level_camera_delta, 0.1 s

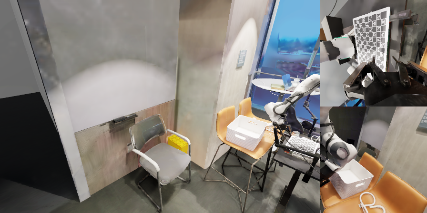R 1217 901 1260, 45 73 -52, -48 69 54, 54. Camera 990, 0 42 91, 100 0 0

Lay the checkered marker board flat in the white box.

R507513491500500500499
